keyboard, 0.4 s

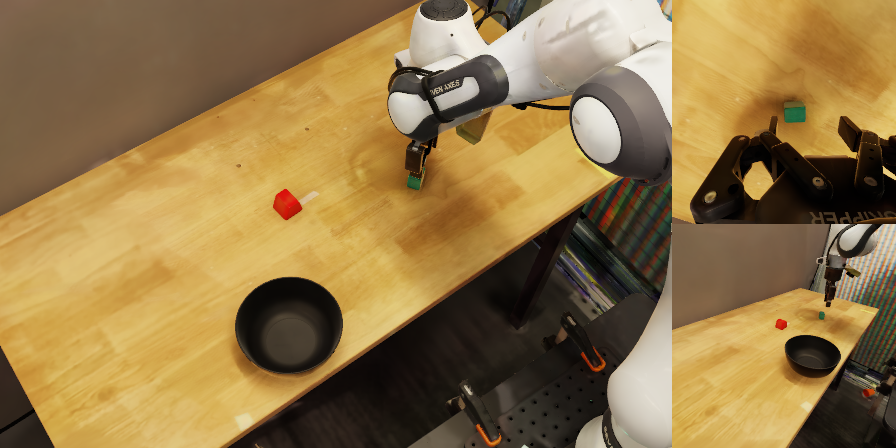R 162 1092 879, 2 100 -1, -40 0 -92, 68. Camera 1181, 0 83 56, 100 0 0

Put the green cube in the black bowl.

> f3 w1 x1
